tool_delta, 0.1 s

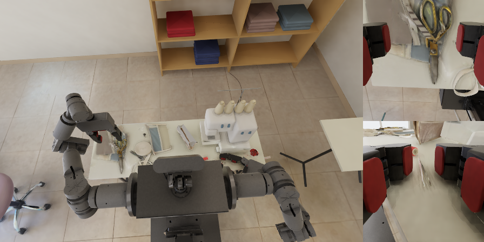R 232 1259 347, -88 11 46, 47 1 89, 43. L -477 1129 455, 0 100 0, 100 0 6, 106. Camera 1280, -1 89 46, 100 2 0

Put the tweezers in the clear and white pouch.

R497500500500499499492 L501502500
